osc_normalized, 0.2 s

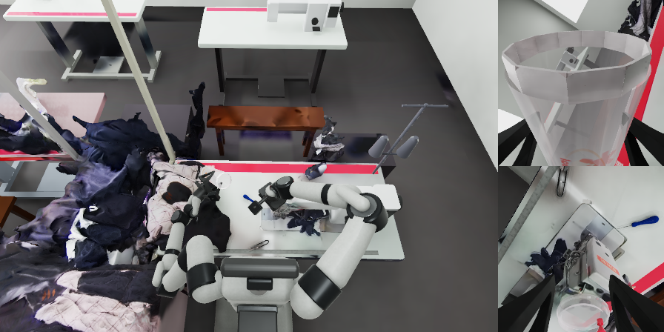R 339 -57 284, 0 -1 -100, 76 65 -1, 50. L 493 195 215, 79 -61 -1, -32 -41 -85, 72. Camera -129 19 1349, 52 2 -85, 3 -100 0

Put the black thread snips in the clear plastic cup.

[0.000, 0.000, 0.000, 0.000, 0.000, 0.000, 0.01, -0.001, 0.013, 0.003, 0.029, -0.016, -0.012, -0.51]
